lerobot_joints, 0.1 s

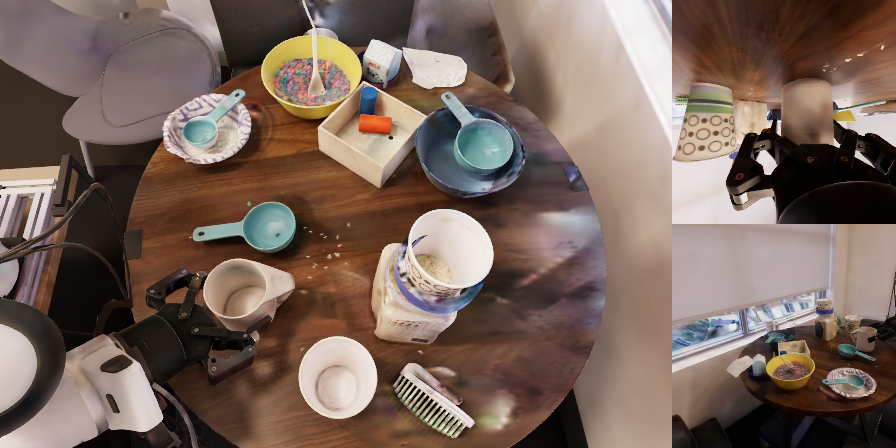R joints 12 6 -46 -132 86 116 -131, 569 -147 63, 69 59 -42, -65 76 0, 87. Camera 669 -330 619, 4 45 -89, 100 -6 1
{"j1.pos": 12.0, "j2.pos": 5.9, "j3.pos": -46.2, "j4.pos": -132.4, "j5.pos": 85.8, "j6.pos": 116.2, "j7.pos": -130.9, "grip.pos": 100}

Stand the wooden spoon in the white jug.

{"j1.pos": 11.1, "j2.pos": -2.5, "j3.pos": -48.0, "j4.pos": -134.8, "j5.pos": 77.3, "j6.pos": 119.3, "j7.pos": -126.2, "grip.pos": 100}
